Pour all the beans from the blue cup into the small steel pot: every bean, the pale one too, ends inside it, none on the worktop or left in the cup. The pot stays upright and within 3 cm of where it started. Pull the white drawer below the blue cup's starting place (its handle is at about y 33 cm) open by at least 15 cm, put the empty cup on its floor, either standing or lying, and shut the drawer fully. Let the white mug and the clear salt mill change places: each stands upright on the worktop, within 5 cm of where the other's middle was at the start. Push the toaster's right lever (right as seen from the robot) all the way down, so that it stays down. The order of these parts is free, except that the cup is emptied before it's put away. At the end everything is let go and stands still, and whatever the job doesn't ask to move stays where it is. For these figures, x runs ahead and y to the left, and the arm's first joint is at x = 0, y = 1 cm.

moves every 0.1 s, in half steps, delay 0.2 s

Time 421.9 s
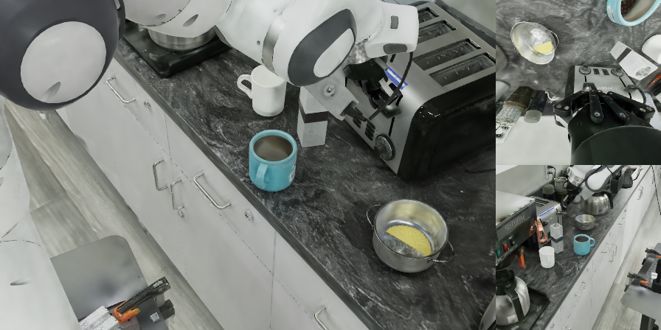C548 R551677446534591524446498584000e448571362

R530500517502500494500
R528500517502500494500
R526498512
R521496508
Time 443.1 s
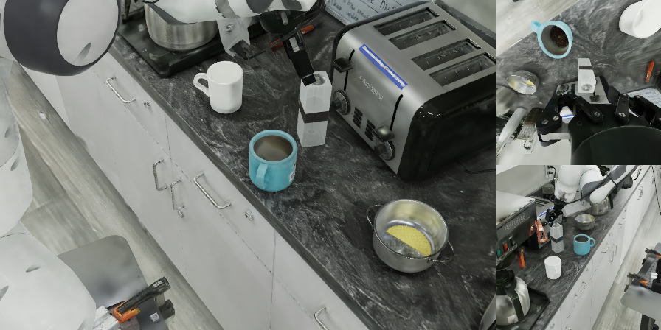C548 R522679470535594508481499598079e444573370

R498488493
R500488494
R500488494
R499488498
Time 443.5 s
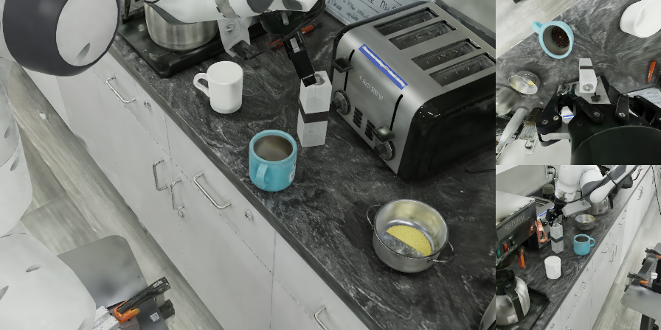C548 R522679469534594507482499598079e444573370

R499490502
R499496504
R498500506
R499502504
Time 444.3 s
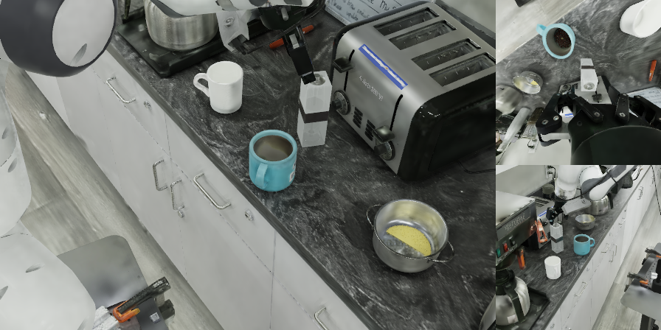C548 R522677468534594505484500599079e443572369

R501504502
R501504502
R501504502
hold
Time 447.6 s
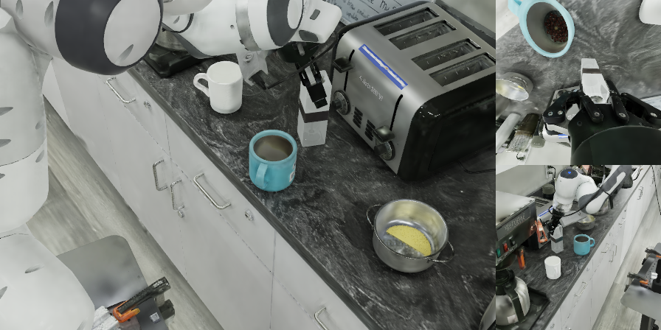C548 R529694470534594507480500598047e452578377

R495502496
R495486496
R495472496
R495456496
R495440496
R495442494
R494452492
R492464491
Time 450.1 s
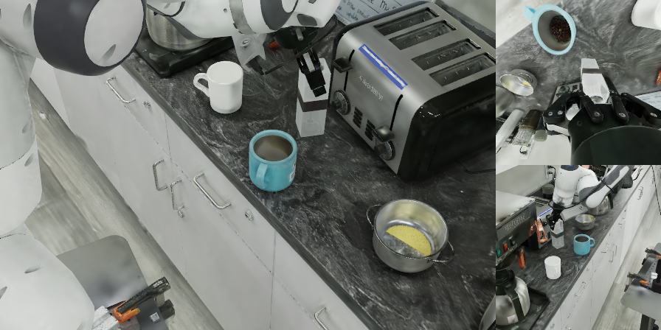C548 R527686469534594506480500598047e449575374

R503500503
R503498505
R503498505
R483498528502492501490
R464496552502484501490
R457496560500480500490
R450498571500476500490
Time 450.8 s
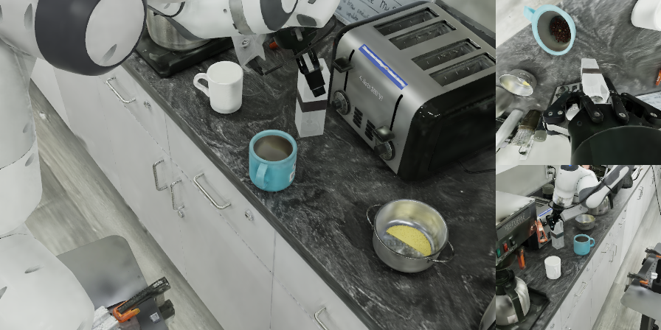C548 R526687470533594507479500598047e449576374

R448500576500474500490
R454502570500476500490
R453506572500476500490
R456508570500478500490
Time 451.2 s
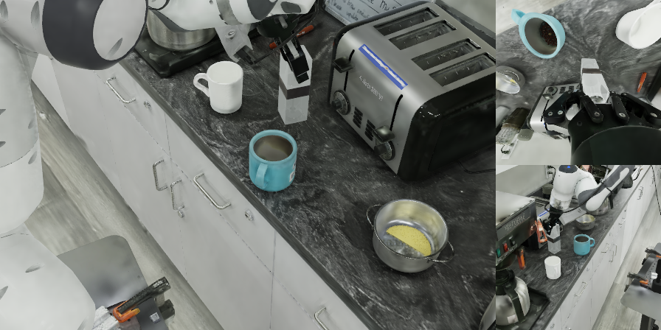C548 R518686479532594511468500595047e449576376

R460508565500478500490
R472506550500484500490
R481512542501486498490
R485516535501488498490
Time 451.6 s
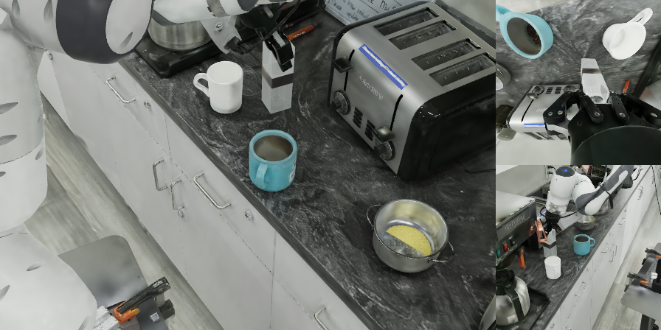C548 R511687488531594514458500591047e449578379

R486518531501490498490
R489516528501492498490
R494514521501494498490
R499514516
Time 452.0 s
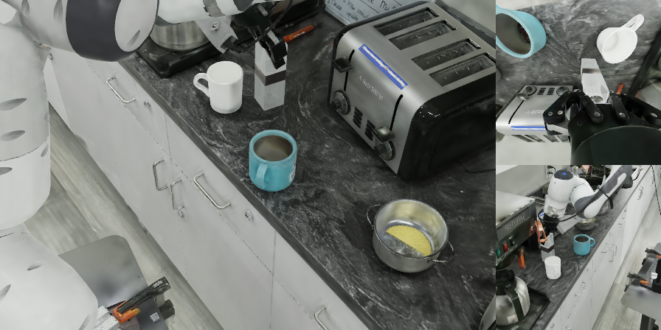C548 R508689492529594516454500589047e450579382

R502516513
R503518511
R503520511
R505514510499496496490
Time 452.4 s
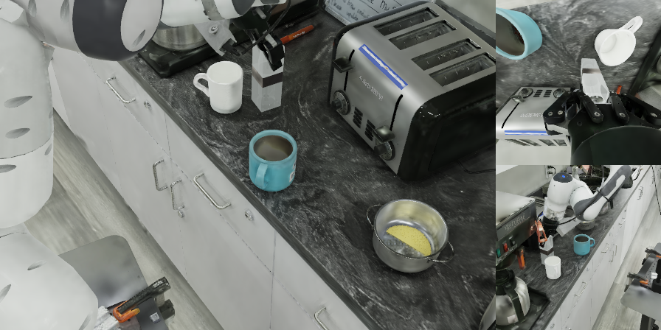C548 R507692493528594516453499588047e450580383

R506508508500496494490
R508502509500498494490
R506500508500498494490
R507500506
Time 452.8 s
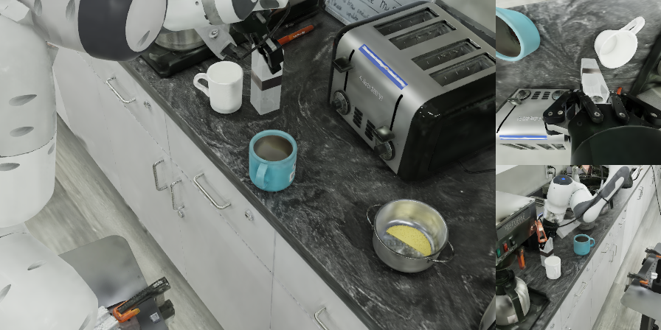C548 R507694493528595517452499588047e451581384

R507500506
R507500506
R505500506
R503500503
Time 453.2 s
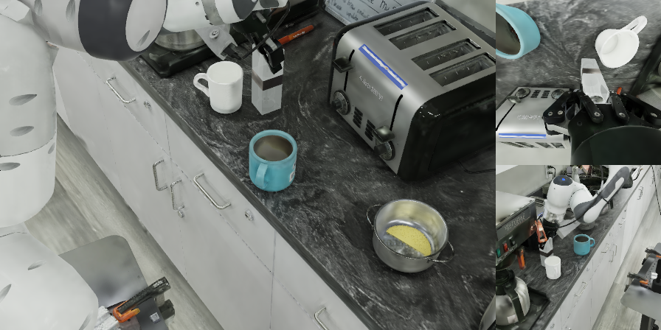C548 R507694494529594517451500587047e451581384

hold
hold
hold
hold
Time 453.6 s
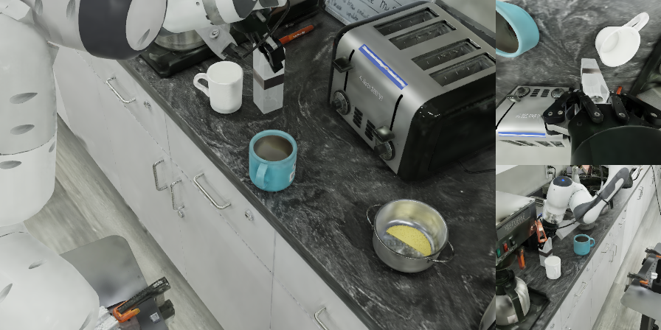C548 R508694494530594517451500587047e451581385

R498498499500500500534
R498498499500500500534
R498498499500500500534
R499500498499500502525
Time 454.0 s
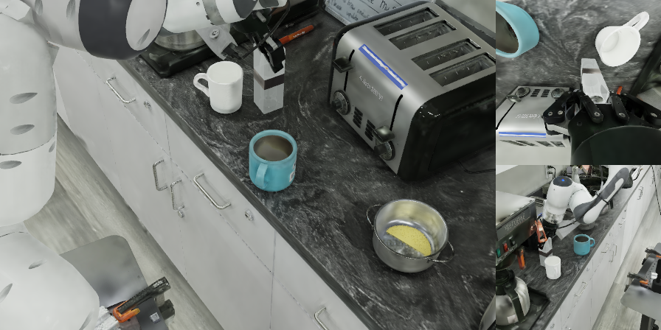C548 R508694494530594517451500587051e451581385

R484466489499500502516
R472430481498500501507
R453418469492494498500
R434420457487490496500
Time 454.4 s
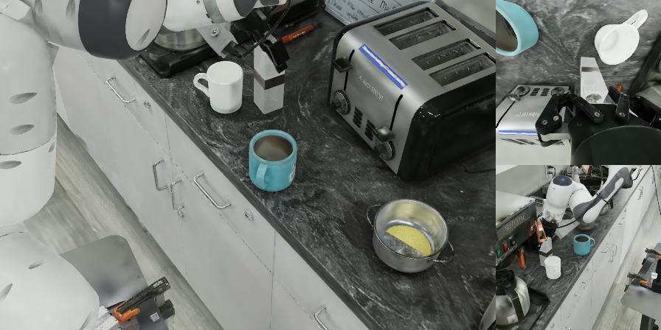C548 R508692495531593518451500587080e450581384

R415458443477480493500
R404496431469474491500
R423516435471476491500
R428528435470474489466
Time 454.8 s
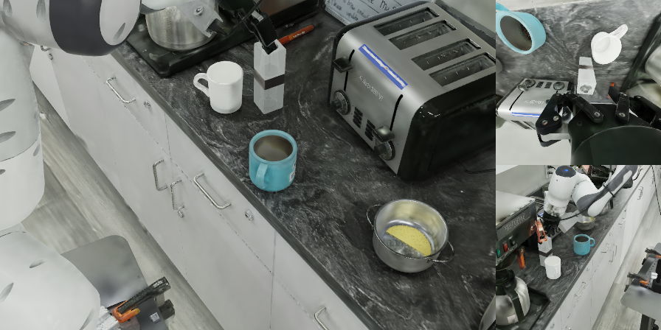C548 R501682494534593515447505585080e445577380

R431530431469470486466
R439524438472474488469
R433528436469472486479
R432530434467470484489
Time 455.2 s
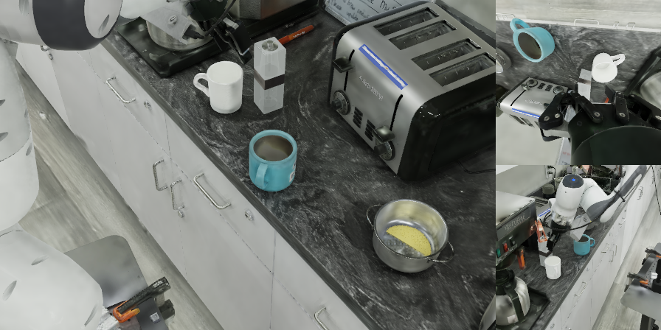C548 R490686488538592508438519576062e441575378

R444524442470474487500
R444532442469472486500
R445538440467470484500
R457532448472474488500
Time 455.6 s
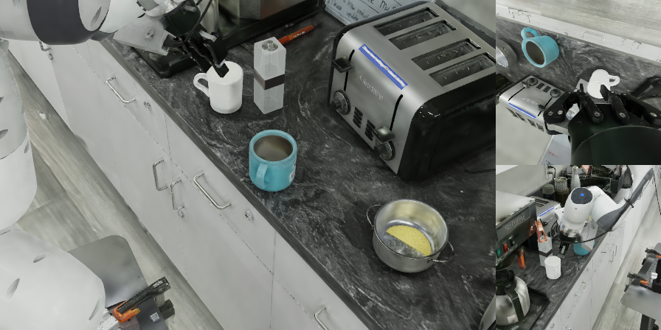C548 R480691483544590502431532565046e438575379

R454544451470472487500
R456556453467470484500
R466550461470476487500
R465562462469474486500
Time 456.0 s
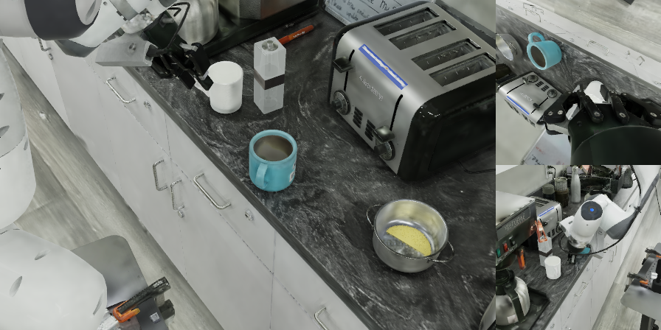C548 R473697478551586497426545551046e436575380

R467570463467472486500
R474560467470476487500
R472570467469476486500
R472574469467474484500
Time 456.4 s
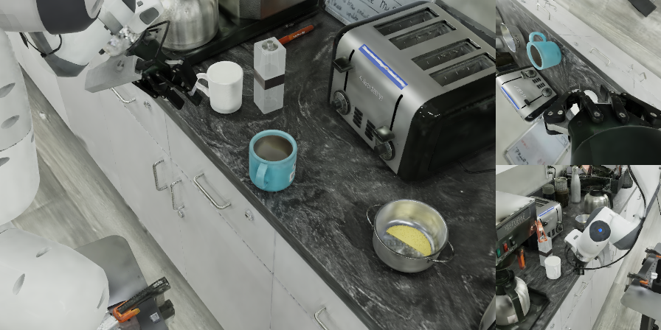C548 R468705474558581494425556534046e436578385

R476564474472478488500
R474572475470476487500
R476576476469474484500
R480564482473478486500
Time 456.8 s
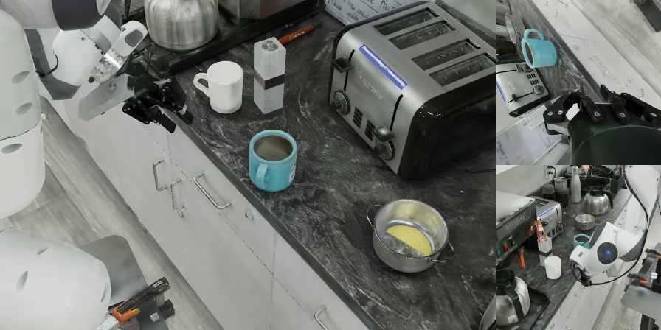C548 R464716471564576491426564517046e435582392

R482572482469476484500
R488578486468474482500
R493564489473478486500
R501570490471476485500
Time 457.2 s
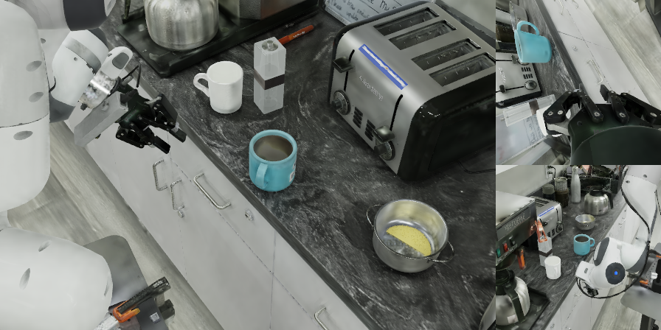C548 R461726468571570491430571500046e435588399

R509566492469476484500
R513564491469476484500
R510546495476484491500
R511538497479486492500
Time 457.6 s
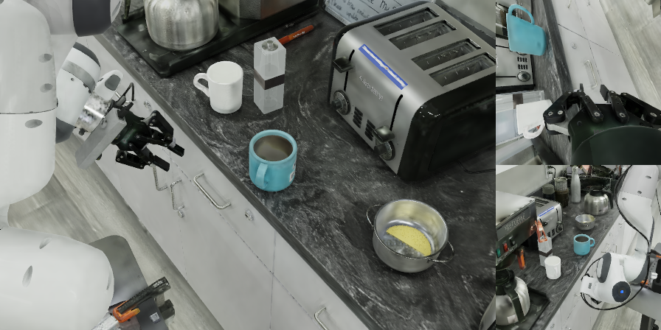C548 R460736466577564492436575484046e433595407

R515530498479488492500
R515526498481488492500
R514524496481488492500
R512522495483490493500
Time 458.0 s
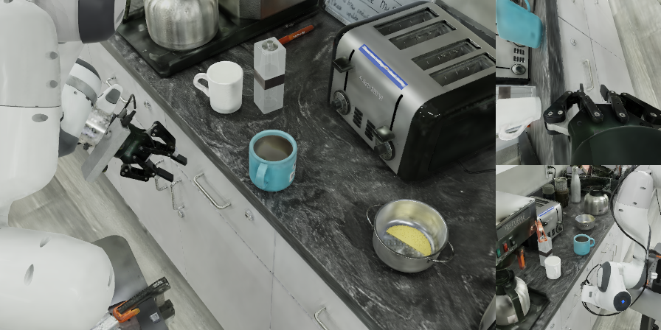C548 R461743466579560493440576474046e433601411

R510520495483490493500
R510518495485492493500
R510518495485492493500
R508516494485492493500
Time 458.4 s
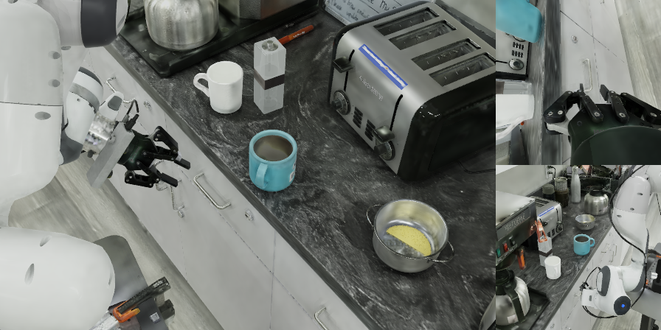C548 R463746466581558494443576468046e433604414

R506510495487494494500
R504506495489496497500
R504500495490498497500
R504498495492498498500
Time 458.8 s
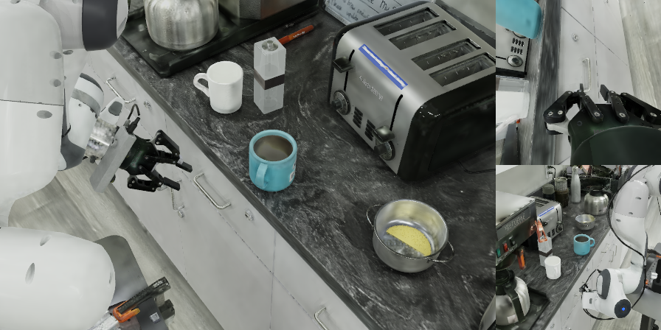C548 R463748466582556495446576465046e432607415

R504498495492498498500
R502498492492498498500
R502498494492498498500
R500500494
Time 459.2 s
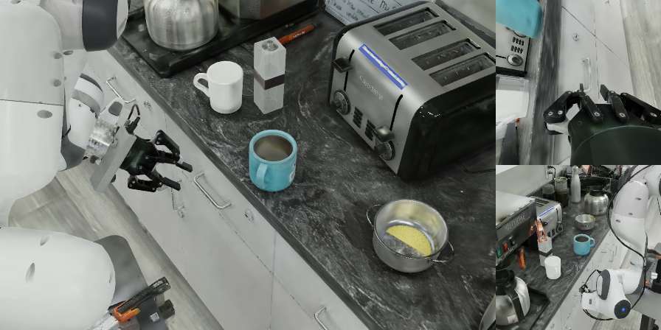C548 R464748466583556495446576463046e432607415

R499502496
hold
hold
hold
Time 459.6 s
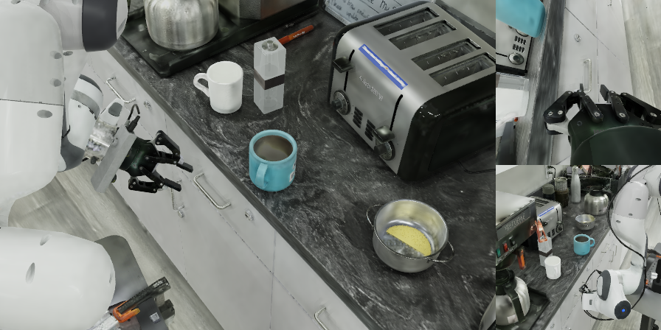C548 R464748466583555494448576461046e432607416

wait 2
R513508498
R526518495
R539528495
R547534495
R544536501501500504482
R539536503503498505482
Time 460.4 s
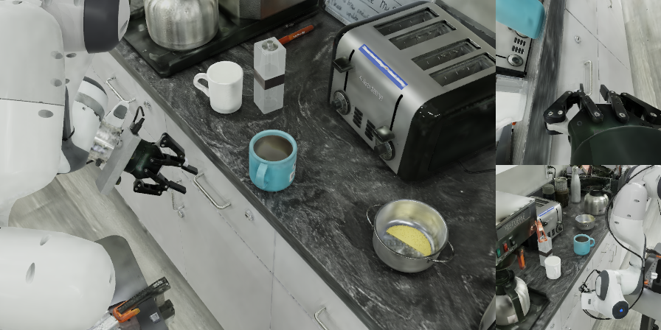C548 R467750464584554492448576461046e433609416

R525528507505498506460
R514520508505496506468
R503514509505496506476
R502510509505496506486
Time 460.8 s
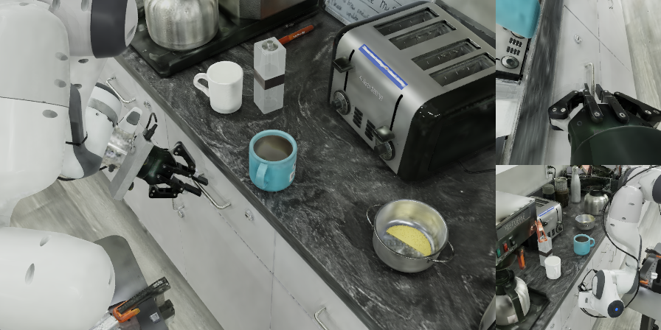C548 R473753463584553491448576461019e434611418

R503506511505496504492
R503506511505496504492
R503506511505496504492
R503506511505496504492
R503506511505496504492
R503506511505496504492
R503506511505496504492
R489506501505496504492
R474506490505496504492
R450506472505496504492
R426506455505496504492
R423506452505496504492
R406506438505496506492
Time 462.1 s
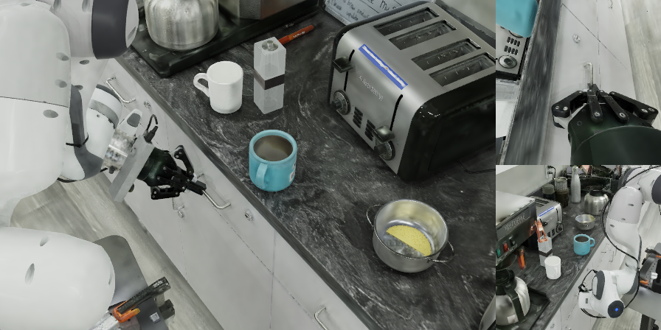C548 R472754463584553491448576460009e434611418

R395506431504498507492
R404506438504500507492
R399506434504500507492
R395506431504500507492
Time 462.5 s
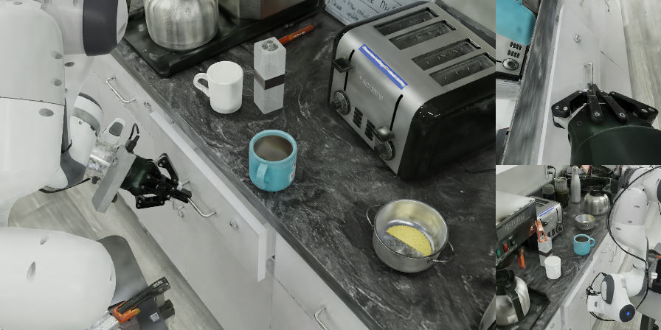C548 R464754457585552492450577460009e431610417

R406506438504500507492
R402506437503500509492
R405506440503500509492
R409506441503500509492
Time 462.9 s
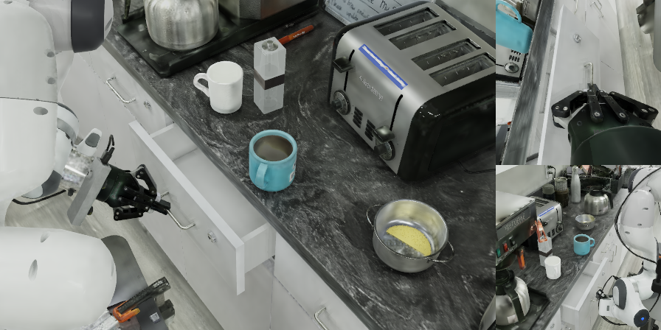C548 R454754449585552493450577460009e426609417

R428506455503500509492
R434506462503500509492
R441506466503500509492
R445506469504500507492
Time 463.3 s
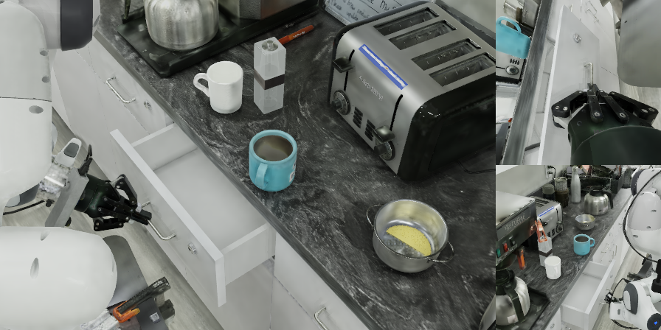C548 R445754443585552493450577460009e423608416

R445506469504500507492
R447506469504500507492
R448506472504500507492
R452506473504500507492
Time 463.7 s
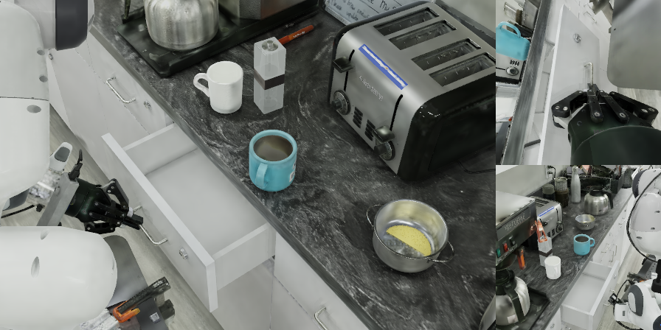C548 R442754440585552493450577460009e421608416

R453506476504500507492
R453506476504500507492
R458506479504500507492
R463506483504500507492
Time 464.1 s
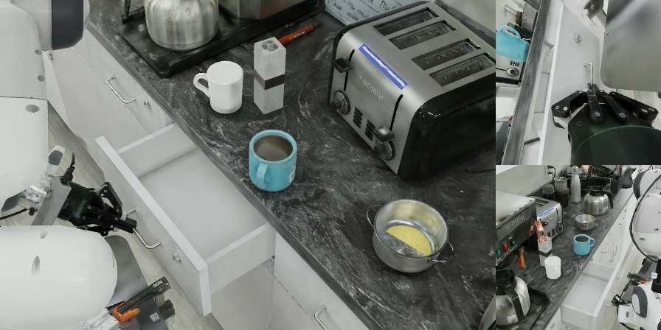C548 R439754438585552493450577460009e420608416

R467506484504500507492
R469506486504500507492
R470506487504500507492
R470506487504500507492
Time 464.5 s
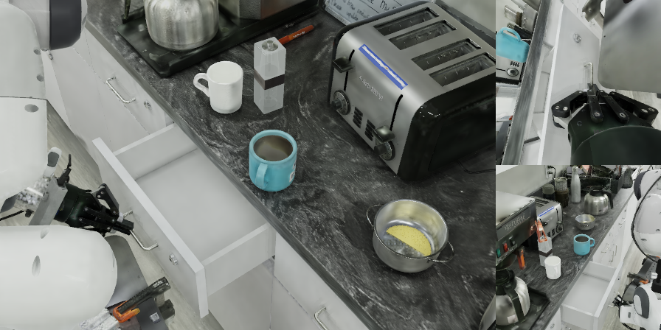C548 R438754437585552493450577460009e419608416

R470506487504500507492
R472506488504500507492
R474506490504500507492
R476506491502500507492
R476506491502500507492
R476506491502500507492
R476506491502500507492
R476506491502500507492
R476506491502500507492
R476506491502500507492
R476506491502500507492
R476506491502500507492
R485504495502500507518
R496500499502500507518
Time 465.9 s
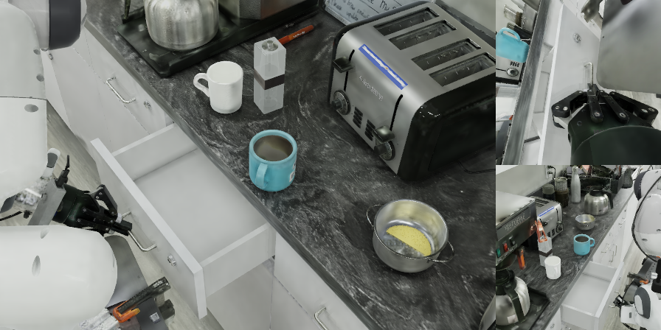C548 R437754437585552493450577460009e419608416

R475484499502500507517
R465464500503502505508
R458434502
R458406502
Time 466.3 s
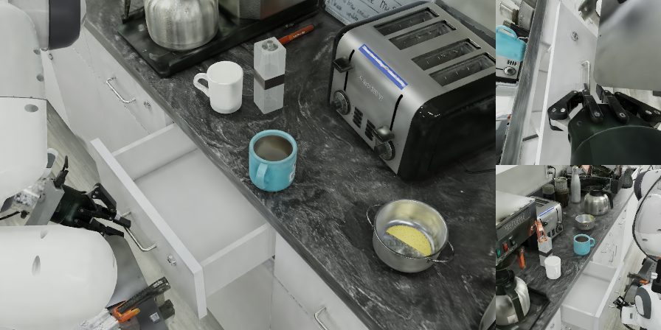C548 R434754437584555494448575460026e419607415

R474374503
R494350500498502499500
R538352505494506507500
R576362510489512516500
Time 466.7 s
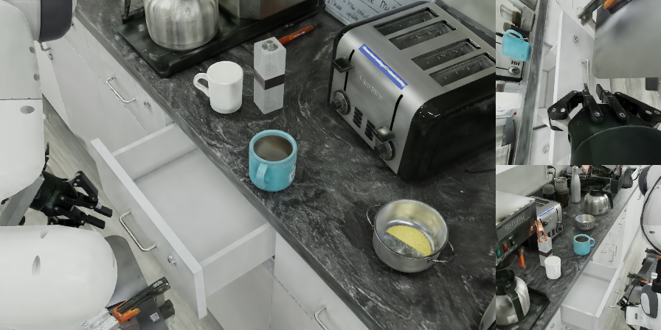C548 R426745439582557493445574462026e418601411

R605390513485516521540
R614418511486518525540
R608438509486518527540
R576458498490514520540
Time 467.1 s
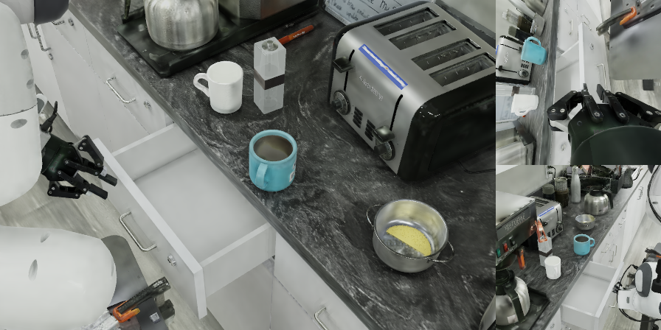C548 R433728444578561486439569462034e423588400

R569462500490512520540
R568462504490512520531
R578456511489514524522
R566462511492512519512
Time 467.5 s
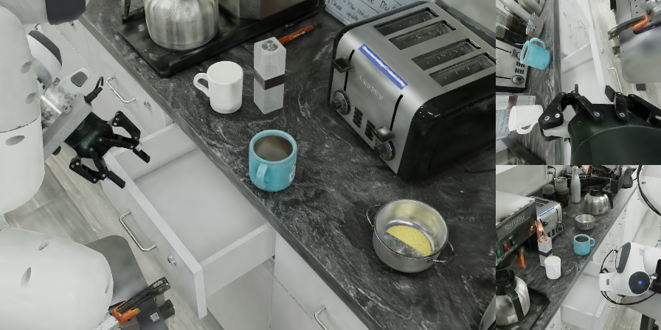C548 R445722447569568477429560464071e430583393

R571460513492514521500
R574460512491514522500
R583458515488516526500
R567464512492512521500
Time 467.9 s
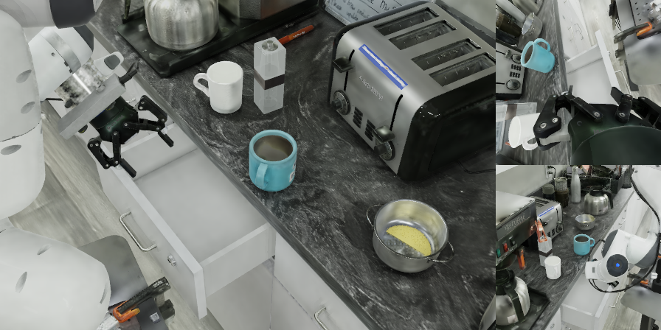C548 R455718449561573469421551466089e434581390

R572464511492514521500
R573464507490514520500
R581458508489516524500
R566464503489514517500
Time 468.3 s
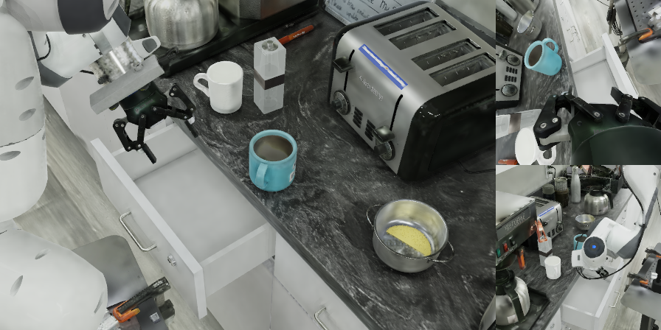C548 R465713452550578462414541469089e439580389

R571466500488516519500
R573468499485516521500
R583468502484518525500
R568478502488514519500
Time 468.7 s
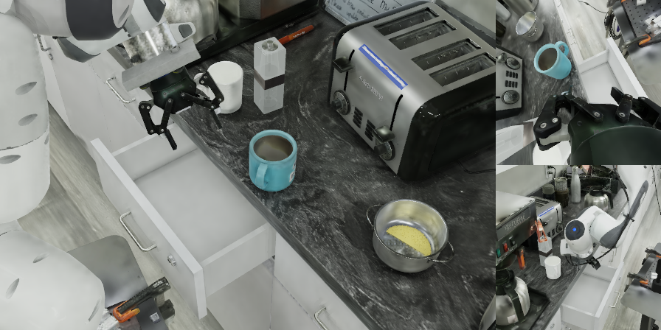C548 R475708453540581457409531474089e443581388

R572480503487516521500
R575478500485516523500
R579474501484518525500
R568480502487514521500
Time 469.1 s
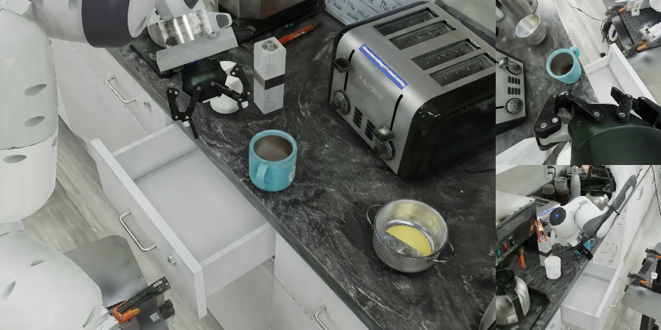C548 R486704454529582450405522479089e448583389

R562484502490514520500
R552486499489512517500
R546486499489512517500
R542486500491510516500
